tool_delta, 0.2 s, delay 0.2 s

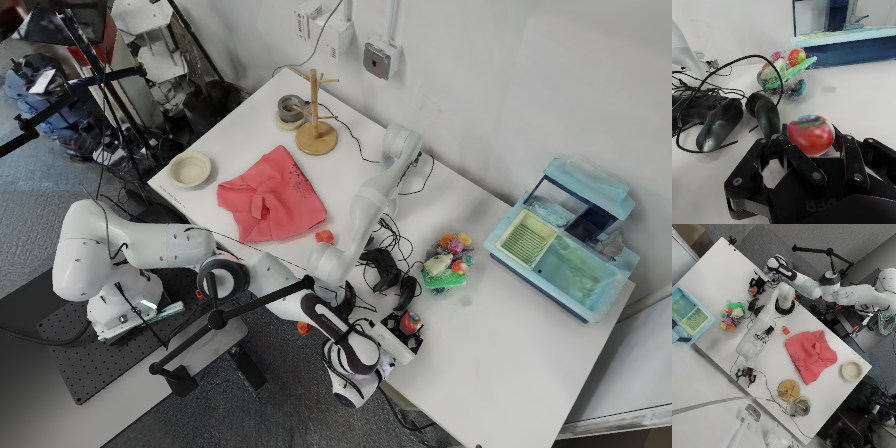R 245 1331 348, 63 31 71, 72 10 -68, 58. Camera 1355, 0 89 46, 100 0 0

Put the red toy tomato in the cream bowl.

R498500488499500498460
